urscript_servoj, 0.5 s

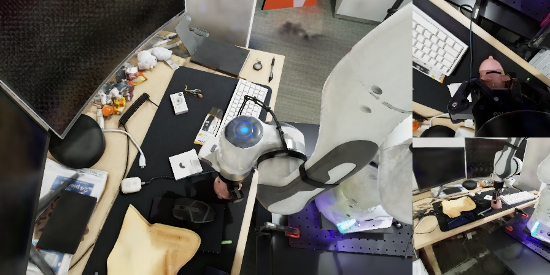R joints -16 -3 13 -167 -2 164 -22, 344 -19 63, 1 0 -100, -33 94 -1, 71. Camera 396 226 839, 3 -46 -89, -100 -6 0
servoj([-0.2759, -0.0557, 0.2210, -2.9095, -0.0313, 2.8710, -0.3837])
rq_move(51)

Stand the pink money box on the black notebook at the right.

servoj([-0.2242, -0.3062, 0.1993, -2.9082, 0.0803, 2.6195, -0.4637])
rq_move(166)
